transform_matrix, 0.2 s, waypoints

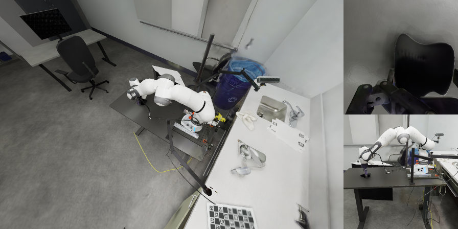R 54 -694 10, 0 0 -100, 93 36 0, 88. Camera 525 22 976, -45 -27 -85, -53 85 1
matrix: -0.356 0.935 0.002 0.054 0.935 0.356 0.001 -0.694 0.000 0.002 -1.000 0.010; gripper: 0.088

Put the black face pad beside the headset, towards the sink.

matrix: -0.361 0.932 0.000 0.053 0.932 0.361 0.000 -0.693 0.000 0.000 -1.000 0.011; gripper: 0.084
